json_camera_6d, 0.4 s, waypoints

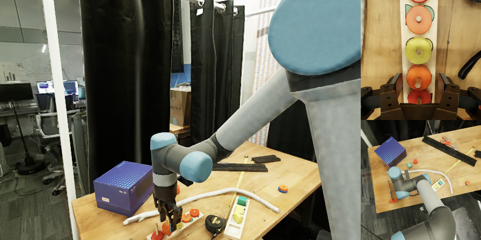R -42 339 641, 3 97 24, 63 17 -76, 49. Camera 536, -3 -97 -25
{"arm": {"position": [-0.042, 0.339, 0.641], "rotation": [0.780, -0.177, 0.601, 0.625, 0.170, -0.762], "gripper": 0.049}}

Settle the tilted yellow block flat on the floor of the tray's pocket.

{"arm": {"position": [0.094, 0.296, 0.709], "rotation": [0.633, -0.210, 0.745, 0.774, 0.134, -0.619], "gripper": 0.049}}
